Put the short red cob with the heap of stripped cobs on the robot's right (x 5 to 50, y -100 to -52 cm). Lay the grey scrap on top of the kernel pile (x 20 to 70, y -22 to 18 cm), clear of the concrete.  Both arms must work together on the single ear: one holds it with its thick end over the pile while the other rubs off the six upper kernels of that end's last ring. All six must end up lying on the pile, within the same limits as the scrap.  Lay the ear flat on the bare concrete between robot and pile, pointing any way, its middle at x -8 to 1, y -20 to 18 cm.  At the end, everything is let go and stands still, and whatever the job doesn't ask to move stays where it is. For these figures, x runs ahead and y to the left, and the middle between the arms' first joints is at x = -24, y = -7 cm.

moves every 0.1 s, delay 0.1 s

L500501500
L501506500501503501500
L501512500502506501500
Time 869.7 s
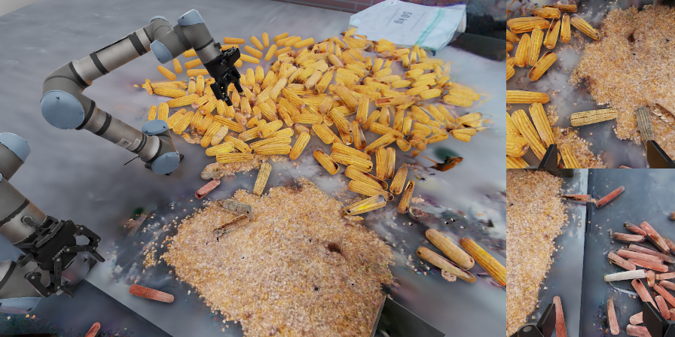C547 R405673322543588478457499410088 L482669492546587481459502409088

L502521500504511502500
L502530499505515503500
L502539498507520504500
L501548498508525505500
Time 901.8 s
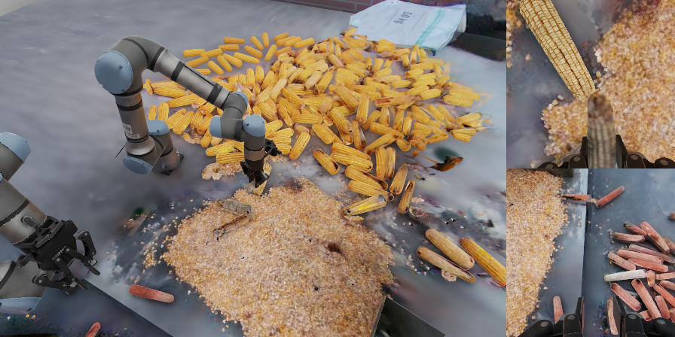C547 R405673322543588478457499410033 L499745452500600500573500432029

L535522428500477500490
L529523433500479500490
L524522439500482500490
L519520448500485500490
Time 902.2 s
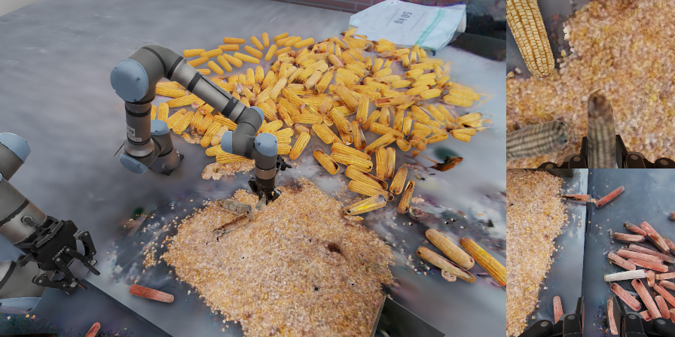C547 R405673322543588478457499410033 L508750434500600500585500448029

L514517458500488500490
L509513470500491500490
L506508481500494500490
L503505489500497500490
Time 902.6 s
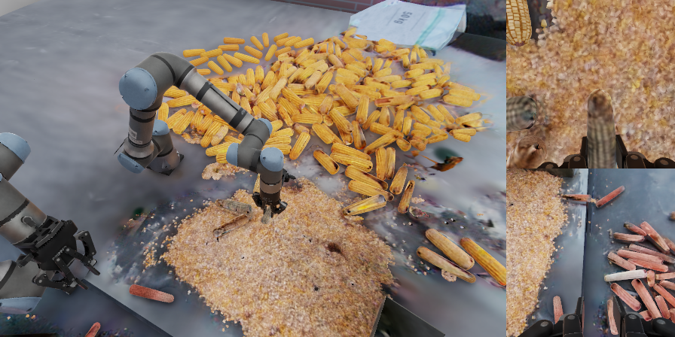C547 R405673322543588478457499410033 L512754423500600500590500457029

L502502494
L501501497
hold
hold
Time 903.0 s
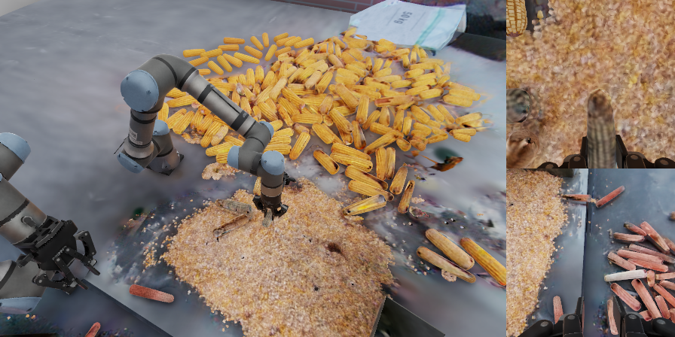C547 R405673322543588478457499410033 L512755421500600500591500459029

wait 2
L500506501
L500512501
L500518501
L499522501
L499524501
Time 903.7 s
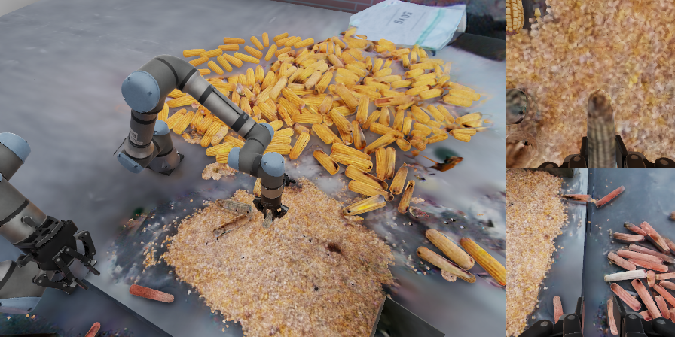C547 R405673322543588478457499410033 L513757421500600500591499459029

L499520501
L499516501
L500513501
L500510501
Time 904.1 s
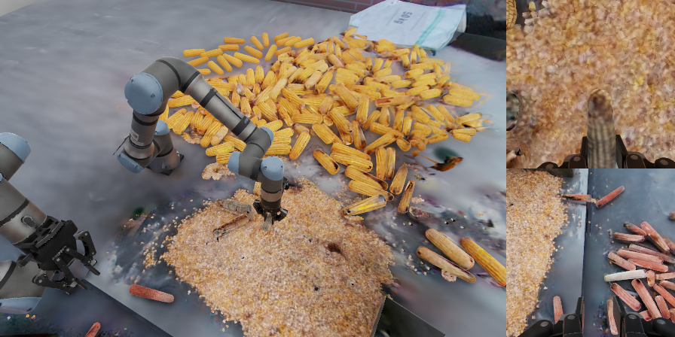C547 R405673322543588478457499410033 L512762421500600500591499459029

L500509501
L500508501
L499508501
L499506501
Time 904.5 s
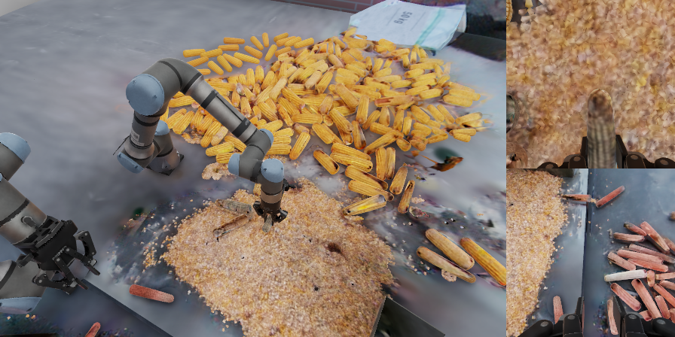C547 R405673322543588478457499410033 L513764421500600500591499459029

L499504501
L500503501500500501517
L500502501500500501517
L500501501500500501517
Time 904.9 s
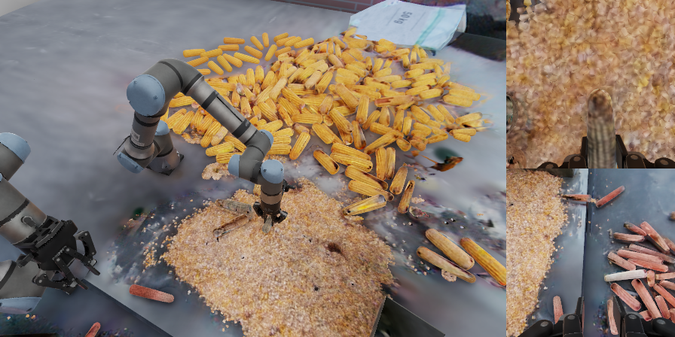C547 R405673322543588478457499410033 L512765421500600500591500459029

L500500501500500500517
L500499500500500500517
hold
hold
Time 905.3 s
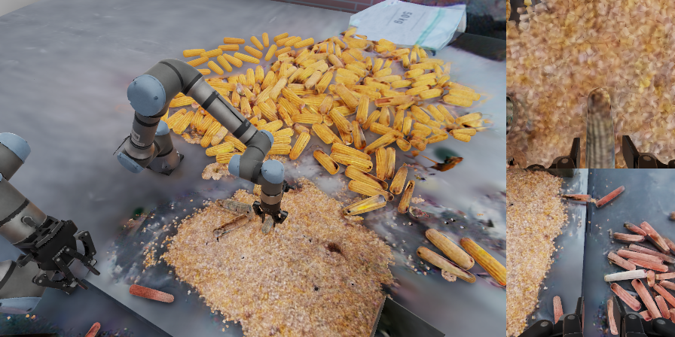C547 R405673322543588478457499410033 L512766421500600500591500459046

hold
hold
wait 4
L500493500500500500526
L500488500500500500526
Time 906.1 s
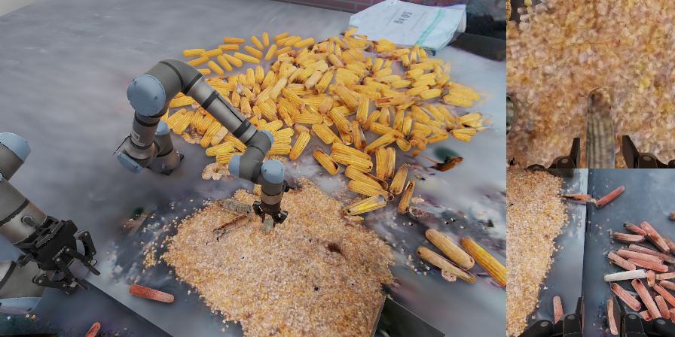C547 R405673322543588478457499410033 L512766421500600500591500459046

L500483500500500500526
L500479500500500500526
L500477500500500500516
L500476500
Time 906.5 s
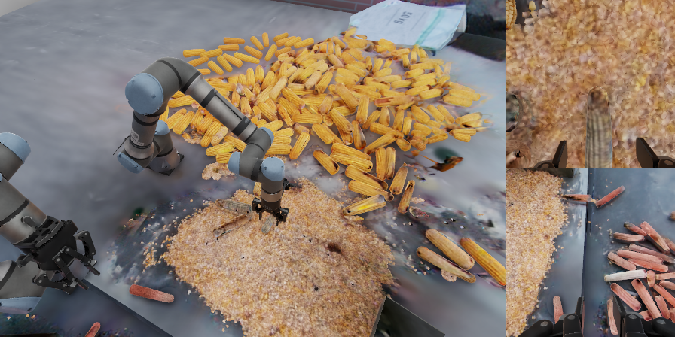C547 R405673322543588478457499410033 L512762421500600500591500459071

L500476500
L500479500
L500485500
L500490500
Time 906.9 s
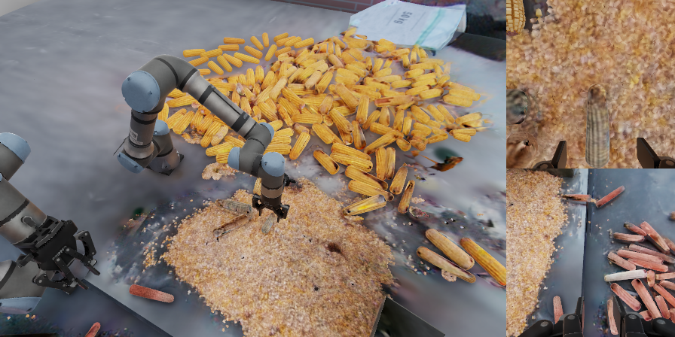C547 R405673322543588478457499410033 L512756421500600500591500459072

L500495500
L500498500
hold
hold
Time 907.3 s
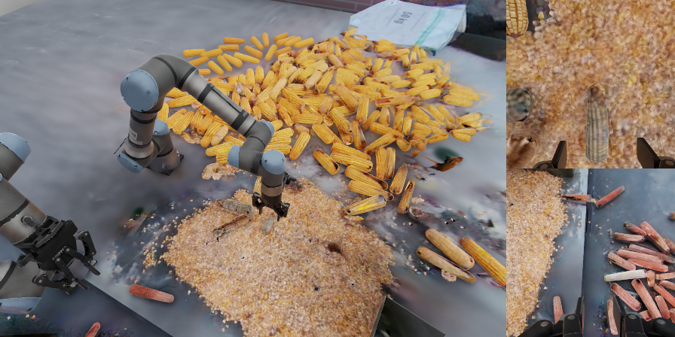C547 R405673322543588478457499410033 L512754421500600500591500459072

hold
L501501509502499499500
L505504532507498497500
L508508565514497493500
L509510603521495490500
L506509636528493487500
L503506614524494490500
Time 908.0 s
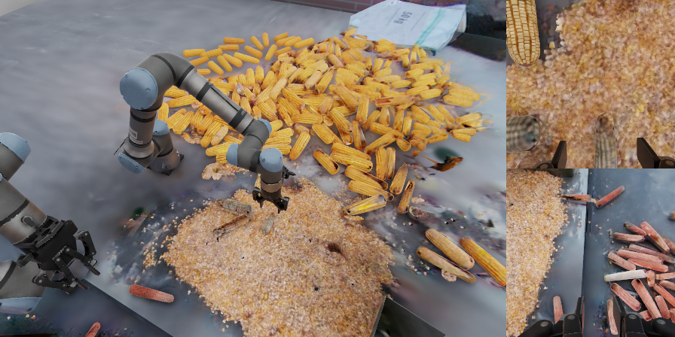C547 R405673322543588478457499410033 L514756434505599510592500461072

L497502627527493489500
L489497631529492490500
L489496604524494492500
L483492606525494493500
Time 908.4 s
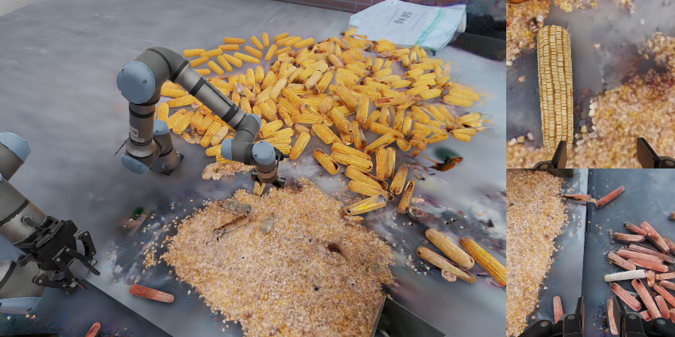C547 R405673322543588478457499410033 L514757465513594532594499466072

L480490595523494494500
L481490579519495495500
L485492556514496497500
L490495535508498498500
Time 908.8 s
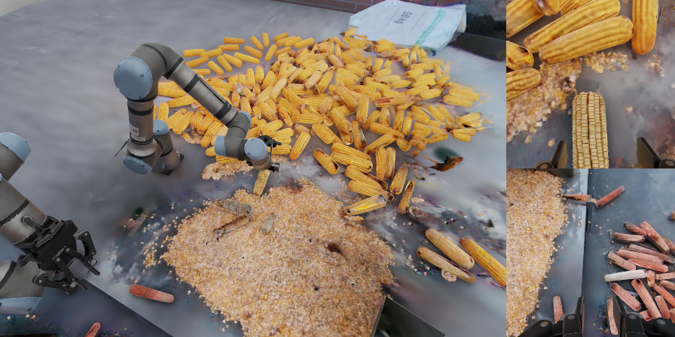C547 R405673322543588478457499410033 L510755488516585550596500470072

L494497519504499499500
L497499510
L499500505
L499500503
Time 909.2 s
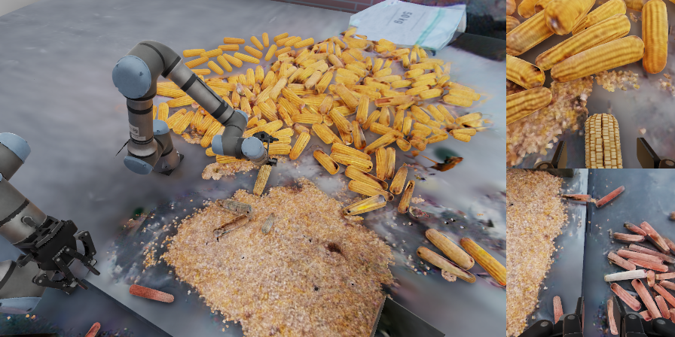C547 R405673322543588478457499410033 L509753494516582555596500472072

hold
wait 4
L502506499
L503512500
L504518501
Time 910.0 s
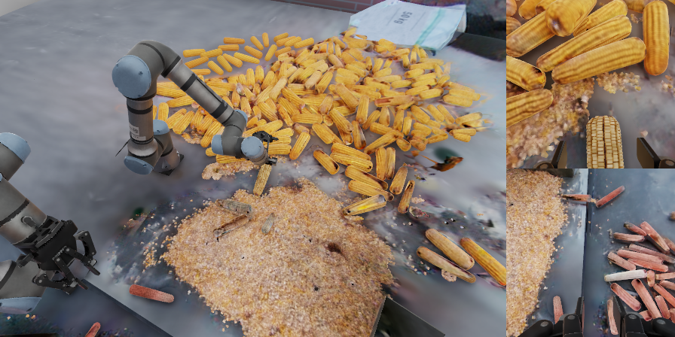C547 R405673322543588478457499410033 L509754495516582555596500472072

L505523502
L505524502
L505525502
L503520501
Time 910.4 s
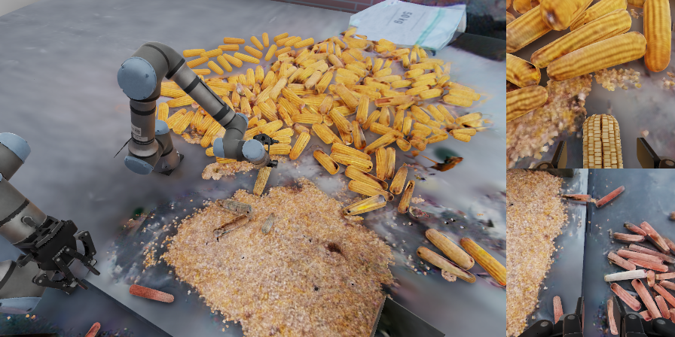C547 R405673322543588478457499410033 L510758495517582555596499472072

L503520503
L502520504
L502522505
L501522506
